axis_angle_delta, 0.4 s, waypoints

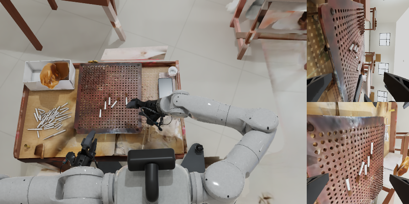R 371 77 140, 13 78 -61, 10 61 79, 89. L 249 261 113, 93 -28 -23, 21 -8 97, 89. Camera -49 -5 1299, 36 0 -93, -2 -100 0

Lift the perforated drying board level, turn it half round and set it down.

right position: 5.3 -2.4 -2.1; rotation: -0.69 0.15 0.71 3.9; gripper: 9.0
left position: -0.7 -6.4 -2.2; rotation: -0.06 0.28 0.96 6.8; gripper: 8.9
